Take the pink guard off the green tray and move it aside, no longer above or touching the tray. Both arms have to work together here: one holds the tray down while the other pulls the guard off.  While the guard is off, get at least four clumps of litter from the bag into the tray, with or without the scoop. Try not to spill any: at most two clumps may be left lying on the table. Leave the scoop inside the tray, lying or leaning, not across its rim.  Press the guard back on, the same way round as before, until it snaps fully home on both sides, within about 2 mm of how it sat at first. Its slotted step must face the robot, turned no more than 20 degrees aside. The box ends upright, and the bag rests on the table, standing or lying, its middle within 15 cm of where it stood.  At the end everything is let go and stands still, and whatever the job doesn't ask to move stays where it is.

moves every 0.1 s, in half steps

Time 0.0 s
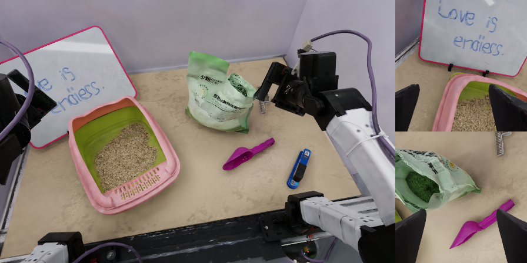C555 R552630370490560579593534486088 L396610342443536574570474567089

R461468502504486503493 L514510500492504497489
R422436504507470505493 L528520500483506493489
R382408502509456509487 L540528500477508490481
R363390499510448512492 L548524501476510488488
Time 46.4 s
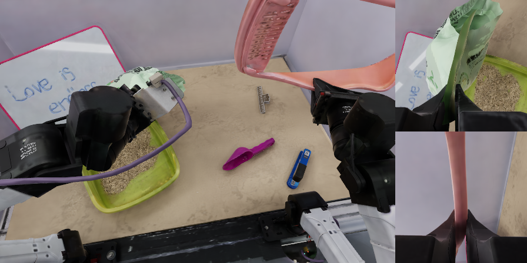C555 R570598352524515596504599484008 L465600338518533593565567463006

L424532480520480568495
L437528486518482564495
L430536483518480570495
L426540482517478575495
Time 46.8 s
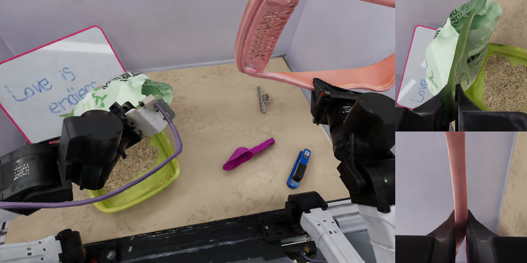C555 R570598352524515596504599484008 L458604334514530594559574468006

L434538484515480575495
L432538483514478577495
L431532487514476577495
L433536486512476579494
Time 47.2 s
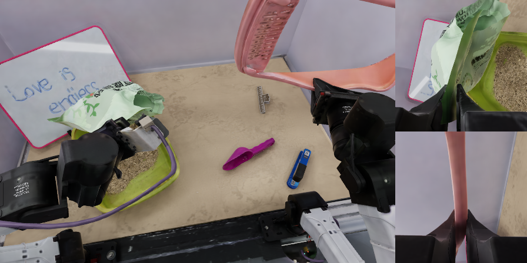C555 R570598352524515596504599484008 L452609330508525596552581474010

L439536487508478578492
L443530487508478576490
L443522489510478577490
L443520491508478576490
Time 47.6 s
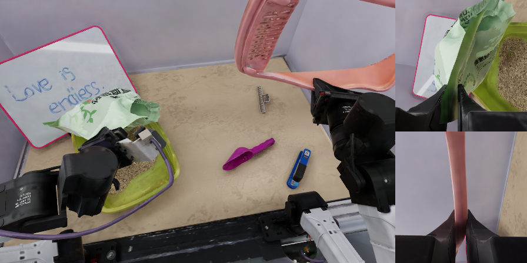C555 R570598352524515596504599484008 L449613329506524597548585476011

L445520491508478576490
L447522492506478578490
L449526490506478580490
L453524491504478578490
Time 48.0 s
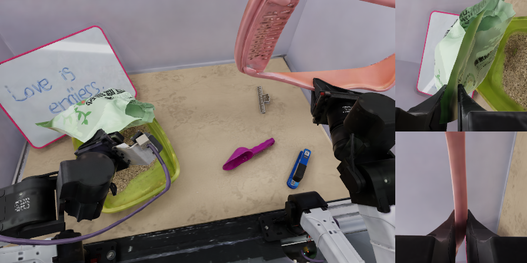C555 R570598352524515596504599484008 L447614328503521598546587479011

L457520493502480575490
L460516494501480573490
L462516496501482573490
L462516496501482573490
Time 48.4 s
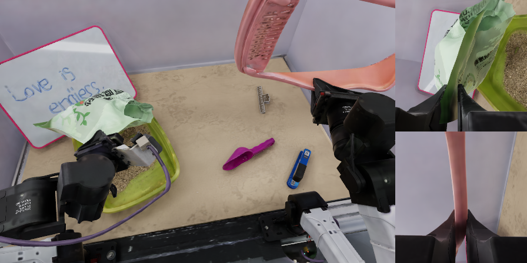C555 R570598352524515596504599484008 L446614328503521598545587480011

L462516496501482573490
L460514496501480571490
L458504496502482563490
L457494493504482553490
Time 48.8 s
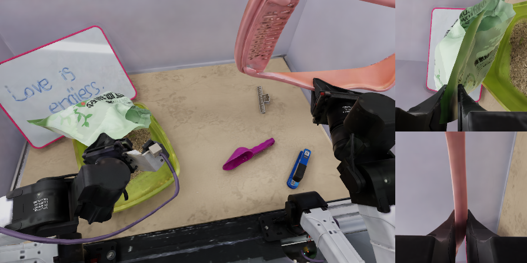C555 R570598352524515596504599484008 L447618328499523597531592479011

L455488493505484543490
L457480493507484533490
L462482494508486526490
L466482495507486519490
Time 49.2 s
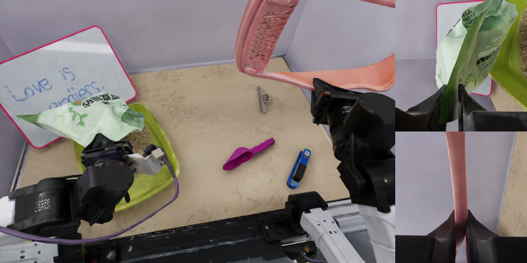C555 R570598352524515596504599484008 L444618327494522597521596480012

L472486496506488513490
L480490497505490509490
L486492498505490505490
L488490500506492501490
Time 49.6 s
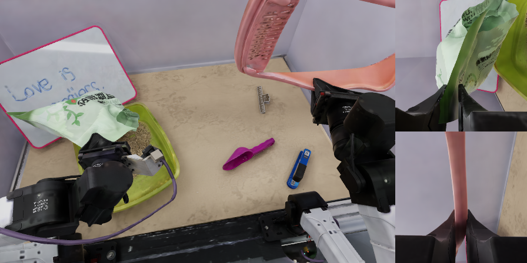C555 R570598352524515596504599484008 L443617327492522597517596480012

L488490500506492501490
L488490500506492501490
L488492498506492501490
L488492498506490499490
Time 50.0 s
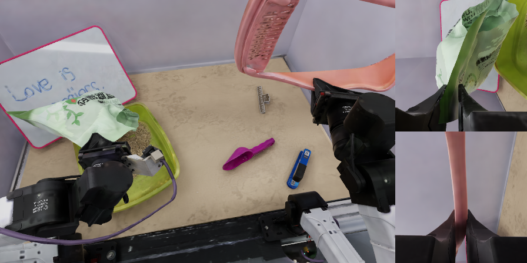C555 R570598352524515596504599484008 L443617327492521597516597480012

L488492498506490499490
L487510494507492507490
L485528490508494513490
L484546485509496522490
L484546485510498524490
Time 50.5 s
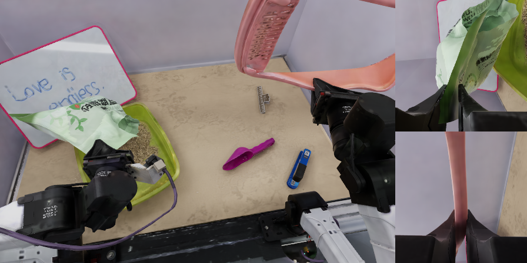C555 R570598352524515596504599484008 L443624326493521598510597479012

L485536490512496524490
L487528494512494524490
L488518498512490524490
L488514498512490524490
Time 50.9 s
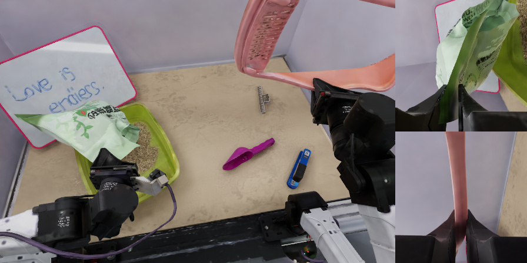C555 R570598352524515596504599484008 L443632325494518598500598482012

L490512500510490524490
L491514503508490526490
L493512505506490523490
L493512505505492523490
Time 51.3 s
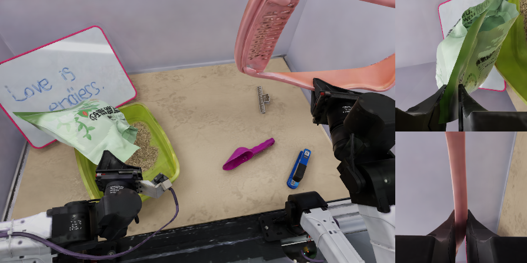C555 R570598352524515596504599484008 L443636326492515599491598485012

L493508507505492521490
L489508508505490521490
L486506510505488521490
L484504512505486521490
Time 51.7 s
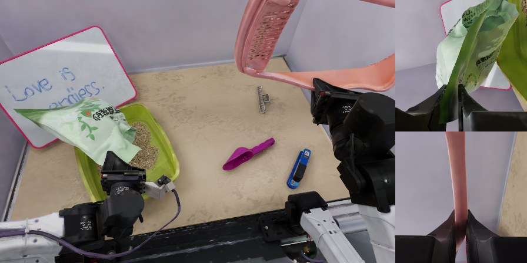C555 R570598352524515596504599484008 L444638327489512599484598486012

L484502512503486519490
L486502512503488519490
L488504512501490518490
L492508515499492518490
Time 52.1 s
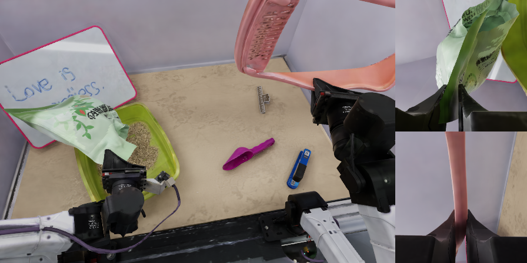C555 R570598352524515596504599484008 L441638329481509598478597487012

L493508517497494518490
L497508520497496518490
L499510520497498518490
L501510520495500517490
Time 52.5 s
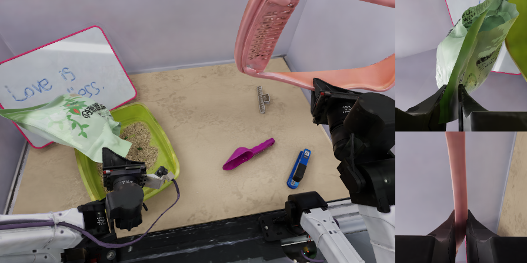C555 R570598352524515596504599484008 L439639330473506596474596487012

L503508523495502517490
L504508525496504516490
L506510527493506517490
L510512530493508519490
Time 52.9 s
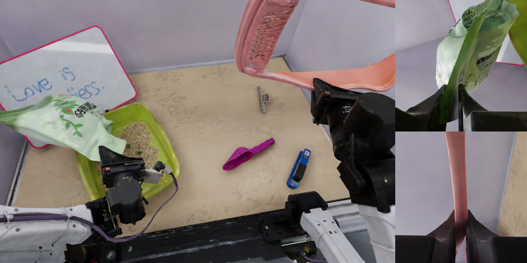C555 R570598352524515596504599484008 L436638332464504593471595485012

L516510527494514515490
L520512529491516517490
L521512534491518517490
L525512534491522517490
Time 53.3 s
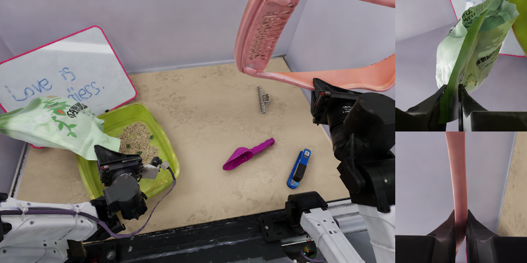C555 R570598352524515596504599484008 L433638332456502590471594483012

L531514533489526517490
L538512532490532515490
L541512533490534515490
L545512535490538515490
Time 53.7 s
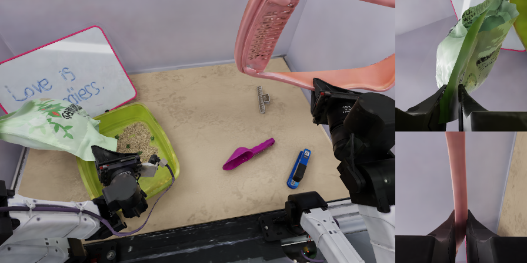C555 R570598352524515596504599484008 L431638332453502588472594483012

L545512537490538515490
L545514537490538515490
L545514535490538513490
L548512532493536509490
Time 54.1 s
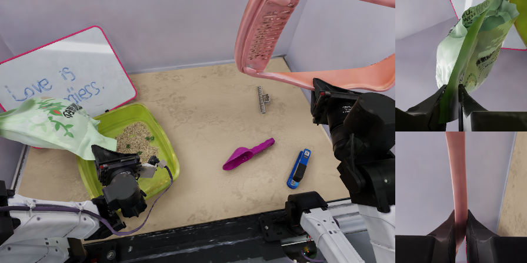C555 R570598352524515596504599484008 L431639332454502589467592480012

L546508529495534505490
L542504527498530500490
L533502521500524498490
L526500514501518496490
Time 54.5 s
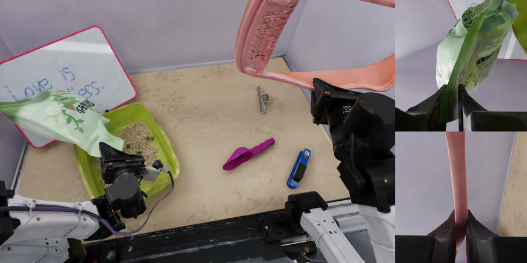C555 R570598352524515596504599484008 L435640335464504593460590481012

L517498509503512494490
L509496505503506492490
L502494500505500493490
L498494498505498493490
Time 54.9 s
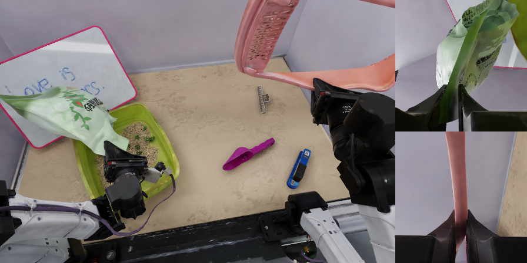C555 R570598352524515596504599484008 L438641337469505595459589482012

L496492497505496493490
L494492497505496493490
L492494497503496494490
L494496497
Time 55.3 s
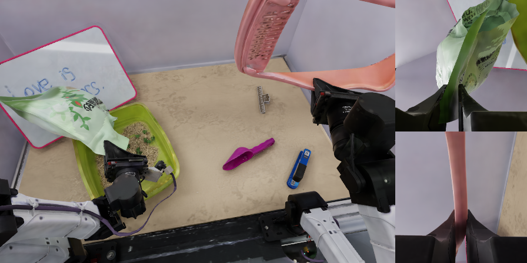C555 R570598352524515596504599484008 L438640337469504595461591484012

L494496497
L496496497
hold
hold
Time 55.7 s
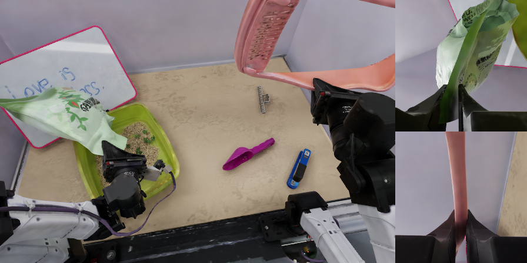C555 R570598352524515596504599484008 L436639336467503594462591483012

hold
L504504503
L506502503
L506502503
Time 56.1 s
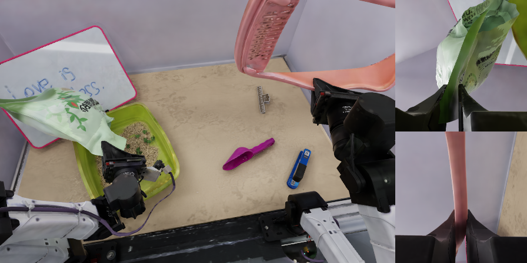C555 R570598352524515596504599484008 L436640336466504594462591483012

L506500503
L506500503
L506500503
L506498503
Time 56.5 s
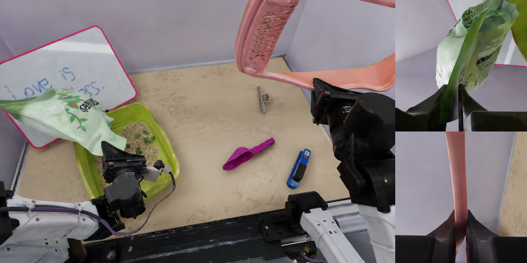C555 R570598352524515596504599484008 L436640336467504594462591483012

L504498503
L504498503
L504498503
hold
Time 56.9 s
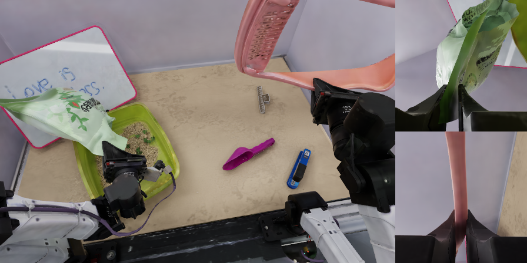C555 R570598352524515596504599484008 L437640336468504595462591483012

hold
hold
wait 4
L511496496501504496490
L522490491500508490490
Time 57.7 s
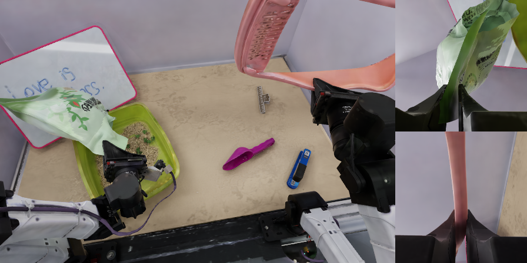C555 R570598352524515596504599484008 L437640336468504595463591483012

L528484488500512486490
L531480485501514482490
L525484484499514482490
L521490483496512485490
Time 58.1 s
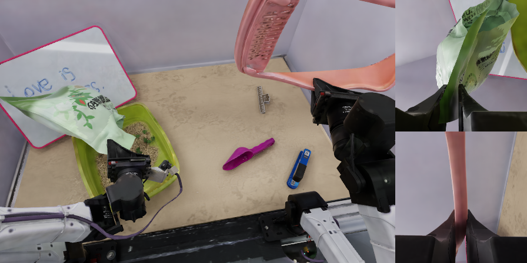C555 R570598352524515596504599484008 L443636335476506597471595487012

L517486480497510483490
L515484480497508483490
L509480479497506483490
L503478480497504483490
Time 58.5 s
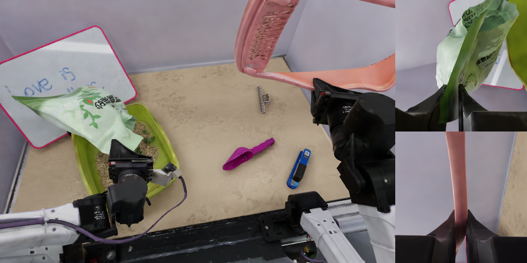C555 R570598352524515596504599484008 L447633333486510599480597487012

L495474479497500483490
L487470478497498481490
L479464477499492480490
L471460477499488480490
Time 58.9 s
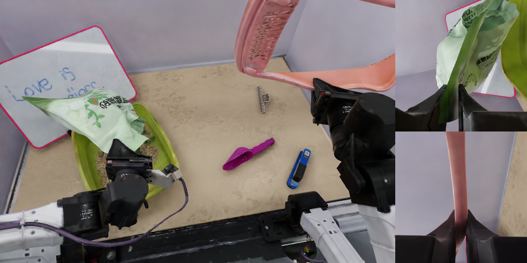C555 R570598352524515596504599484008 L450629331494516599490598484012

L463454478501484478490
L453448477503478478490
L445442477506474477490
L439434478508470477490
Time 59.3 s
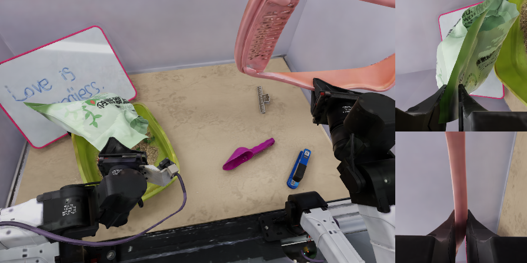C555 R570598352524515596504599484008 L449624329497522597503597478012

L440424485508470473490
L443418489509468469490
L467414503506472462490
L489416517503476458490
